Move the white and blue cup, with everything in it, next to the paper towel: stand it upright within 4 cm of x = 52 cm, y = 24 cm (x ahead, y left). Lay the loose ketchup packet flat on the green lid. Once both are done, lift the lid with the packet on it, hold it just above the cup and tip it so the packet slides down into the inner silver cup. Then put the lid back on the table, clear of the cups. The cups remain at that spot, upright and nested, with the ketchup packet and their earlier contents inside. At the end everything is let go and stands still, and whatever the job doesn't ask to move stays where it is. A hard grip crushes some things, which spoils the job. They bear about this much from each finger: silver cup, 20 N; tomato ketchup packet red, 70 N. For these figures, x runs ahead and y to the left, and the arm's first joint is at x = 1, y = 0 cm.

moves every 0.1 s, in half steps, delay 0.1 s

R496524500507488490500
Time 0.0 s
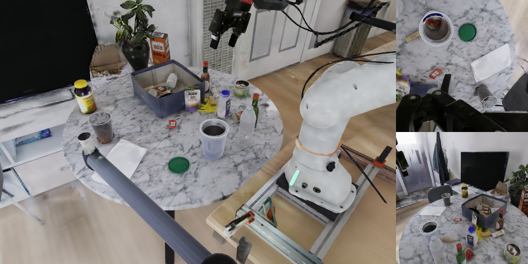C541 R512588445471595493436475428088e622532371

R492548500513476477500
R486582503522458463500
R480604505527446452500
R474616507529440448500
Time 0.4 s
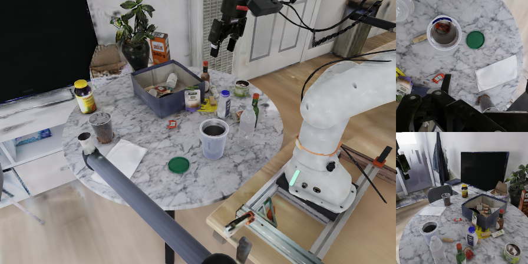C541 R512596444486599498445490417088e618529374

R471620510529436444500
R469620512525436442500
R469618512523434443500
R467618512519436441500
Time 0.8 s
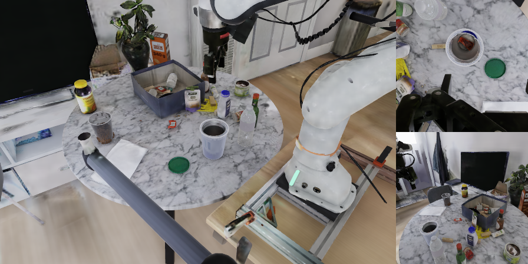C541 R510615445514598512473515405088e604522383

R463614512517436439500
R459614510512438437500
R455614511508440435500
R454616509504444432500
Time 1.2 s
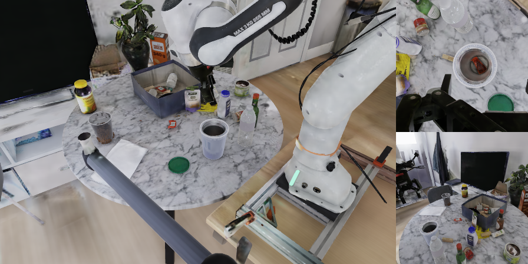C541 R507632445537588529510527404088e583517394

R458616508502448426500
R458622508500452424500
R456630507498456424500
R456648505498462428500
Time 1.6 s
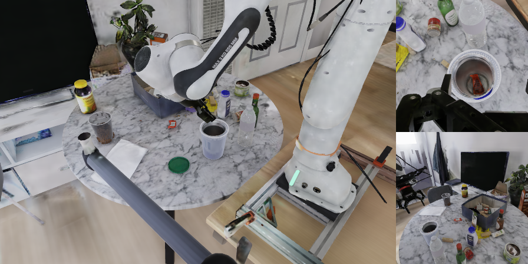C541 R505649446556571543545518413088e556523410

R458662504500466432500
R464664504501474448500
R470662508504484464500
R479652511505492478500
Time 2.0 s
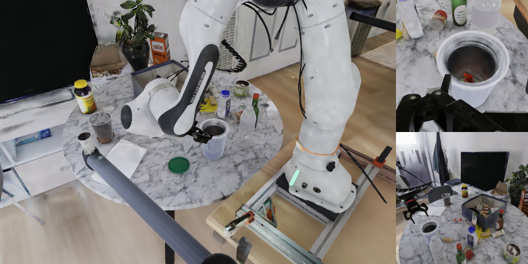C541 R502673446565555552562501422088e531540423

R485642515507498488500
R493622520508500496500
R499608524508500500500
R503582524
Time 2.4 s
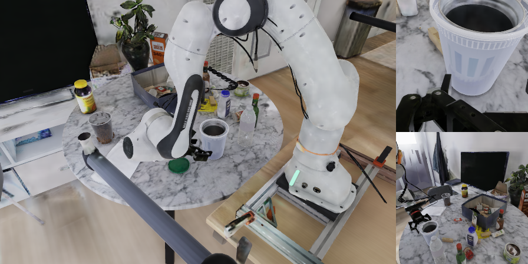C541 R503693447568550553563497422088e518556427

R505560524
R497534518
R491516513
R486506509504498504500
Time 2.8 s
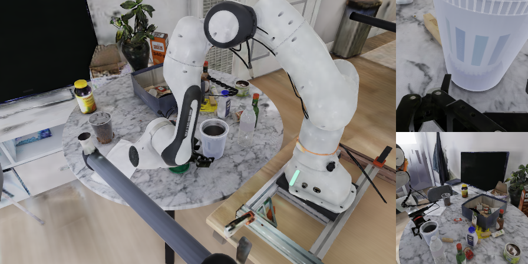C541 R505700449569549553562497422088e515562429

R486502507504498504500
R488502507
R492502504
R496502504
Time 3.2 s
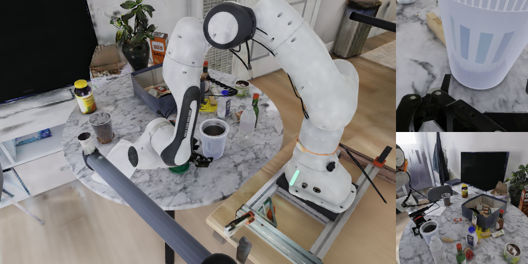C541 R503700450568550554563499422088e515562429

hold
hold
hold
hold
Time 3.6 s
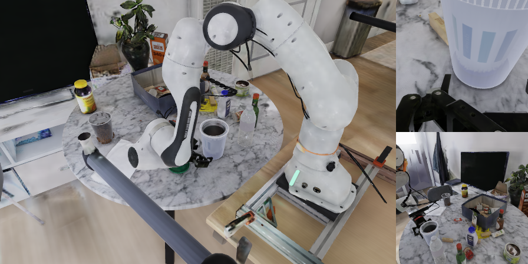C541 R503701451568549555563500422088e514563428

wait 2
R515508513
R528514526
R536514530
R540510528
R529504516
R518498507
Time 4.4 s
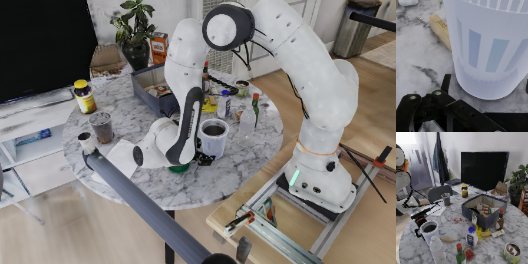C541 R507703455568549555563500422088e515563429

R510496499498500502480
R508494498498500502480
R508494498498500502482
R508494498498500502486
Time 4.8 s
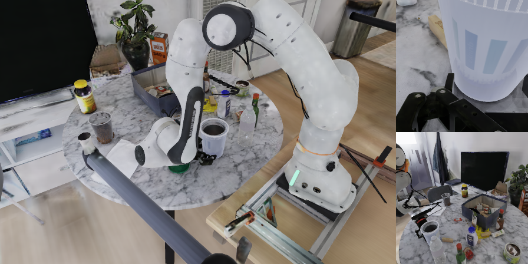C541 R507703455568549555563500422082e515563430

R508494498498500502486
R508494498498500502486
R504494498
R502494498
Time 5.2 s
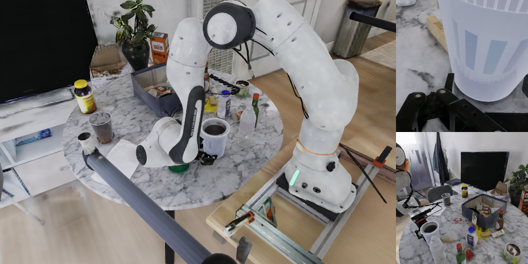C541 R509703455567550555563500422082e515562430

R498494500
R498494500
R498496502
hold
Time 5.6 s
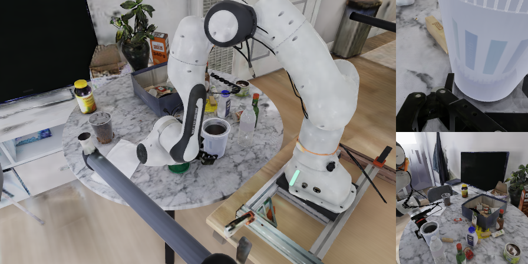C541 R508702455567551554563500422082e516561430

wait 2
R480480499
R458462498
R422450496
R391444494
R373450489498502494490
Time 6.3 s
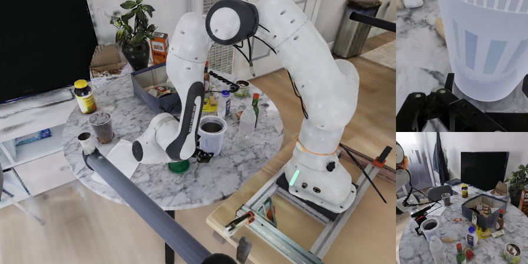C541 R500698456565552556564503423082e516560429

R367458484498504492490
R367468480497504490490
R368480478497504488490
R370490475495506488490
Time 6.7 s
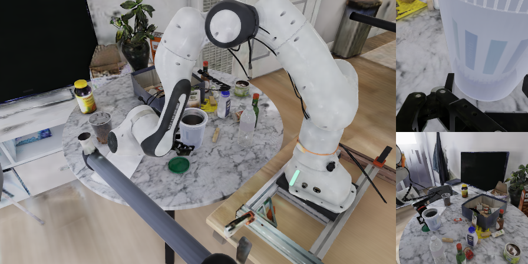C541 R480688455563552557565505424082e514562425

R370494477495506488490
R371508479495508488490
R371520481495508488490
R391560482495508488490
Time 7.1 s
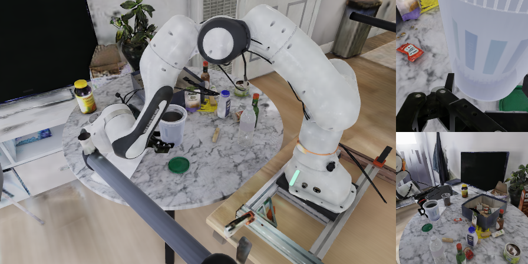C541 R460684454563552557565504424082e508573420

R413594483495506488490
R451612485497506488490
R477614487497506488490
R493592488497506490490
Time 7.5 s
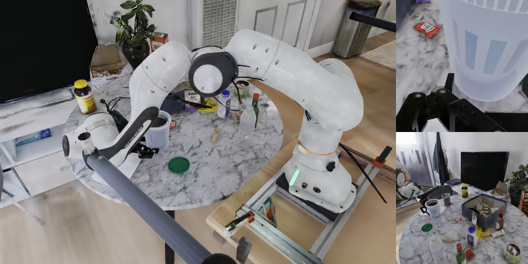C541 R449695453564552557565503424082e504591415

R499566490497506490490
R502538492498506492490
R502520492498504492490
R503512490496504492490
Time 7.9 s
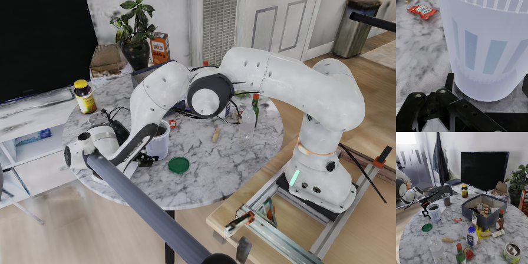C541 R448702453565551556564503423082e503602413

R507510490496502492490
R511510487498502492490
R513512487497502490490
R510510491498502492490
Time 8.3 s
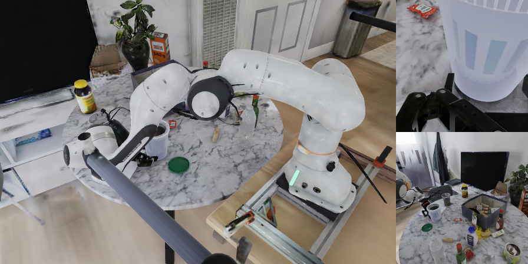C541 R449702452566551555563501423082e503604412

R502508496
R496504500
R494504500
R496504500
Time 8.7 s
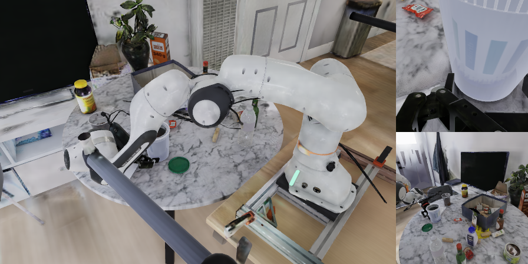C541 R449703451568549555563499422082e503607411

R498504502
hold
hold
hold
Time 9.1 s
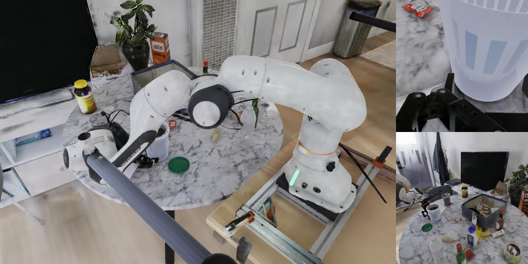C541 R449703451568549554563499422082e503608411

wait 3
R500504500500500502514
hold
hold
R502500500500500500496
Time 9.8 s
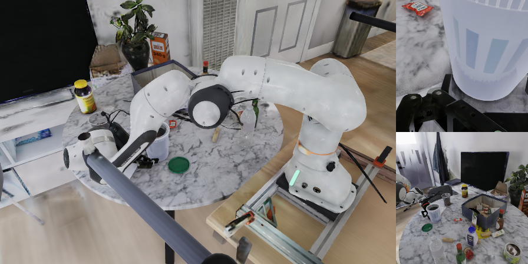C541 R449704452568550554563499422089e503608411

R500496500502500500495
R500494498
R498492498
R498492498
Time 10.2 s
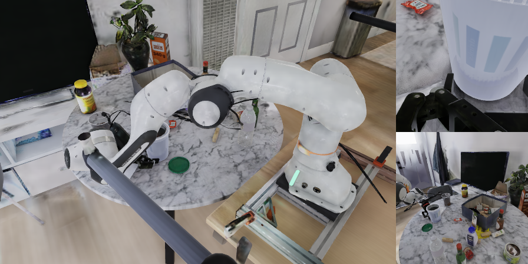C541 R449704452568550554563499422084e503608411

R498492498
R498492498
R498492498
R498492498
R500494498
R489480491
R479468481
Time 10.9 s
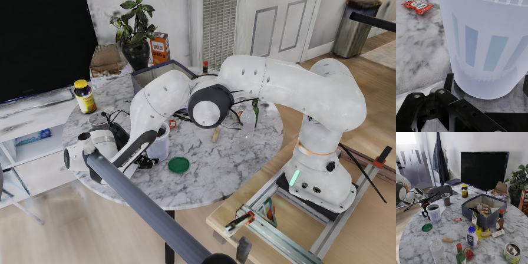C541 R449703451567550554563500422084e503608410

R462444468
R452428459
R452402461
R460386466
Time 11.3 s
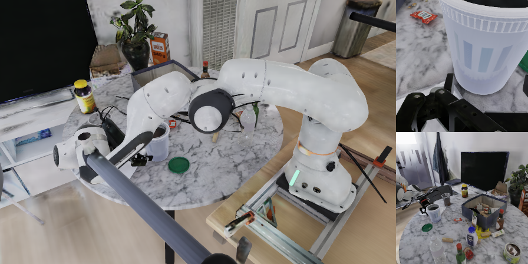C541 R442691446567550556563502422084e503608406

R477368479
R492354492494502498500
R509346518499514510500e500314536
R526340537503526520500
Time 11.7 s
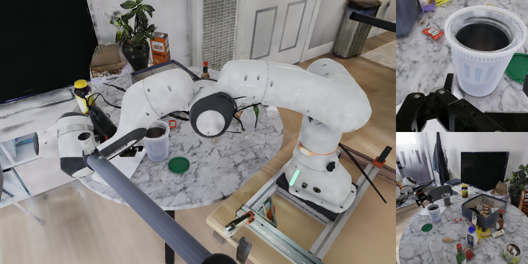C541 R437672443566551555562504422084e503601404

R541372558510542535492
R552412575517550549492
R561460581519556555486
R567492578521558557493
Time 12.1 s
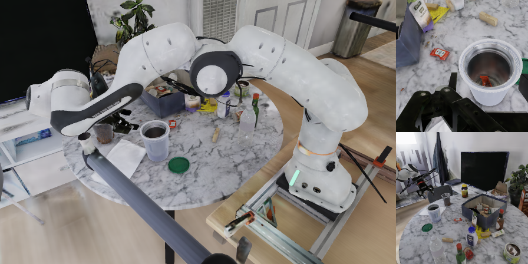C541 R438654452563563544540523411074e506576412

R572514570521558555482
R568520566523560557488
R564520564521562557490
R562516563519564557500
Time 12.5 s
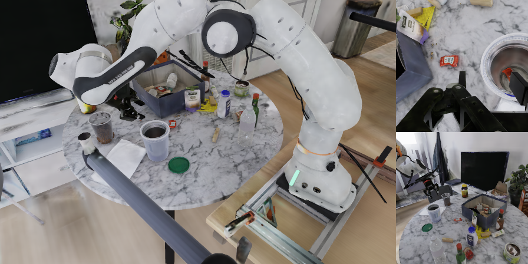C541 R445656465555576534502540408056e515558422

R558512565517566555493
R556510565515570553493
R552510563511572551493
R548512563509574550500
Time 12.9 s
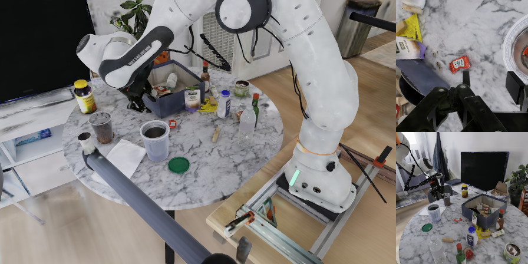C541 R451659476543587524459543420049e525547428

R544512564505574548500
R540510564503576546500
R536512564501578544500
R534514564498578542500
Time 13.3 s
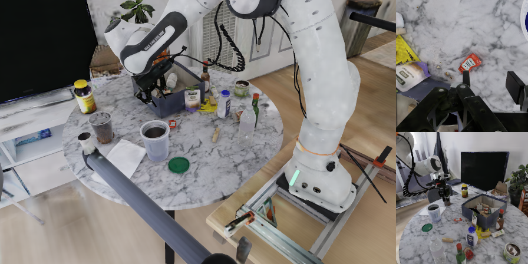C541 R457661487529595512422530445049e533541432

R532528564496578542500
R532542566496578542500
R530580562496572538500
R527614557498566534500
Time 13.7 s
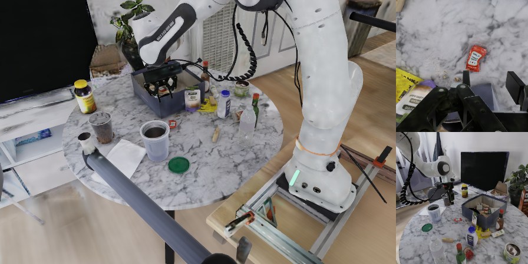C541 R462667497511599502402511481049e537540437

R516642539499546524500
R503664524499528514500
R491656513500514508500
R482642509500506504500
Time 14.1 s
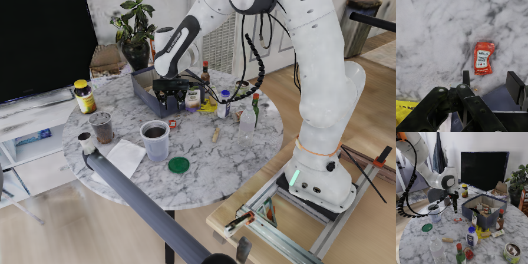C541 R467687501502600499400502501049e536545443

R479608511
R477580515
R475546517
R475526515
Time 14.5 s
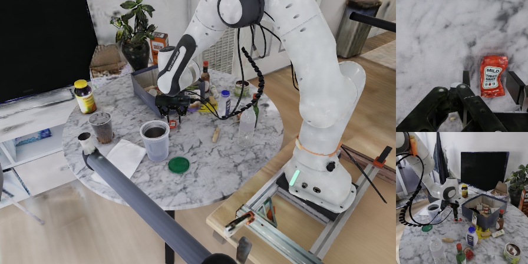C541 R467701500502600499400502503049e531553447

R477514515
R479508513
R483510511
R484512509
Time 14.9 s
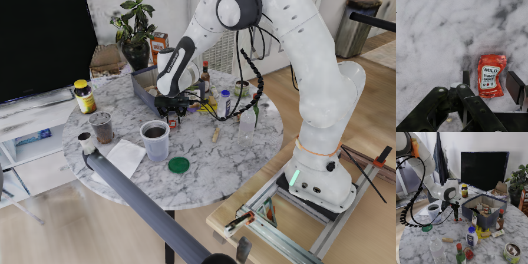C541 R466701501501600499400501503049e530555447

R486512507
R490510507
R494508504
R498502504
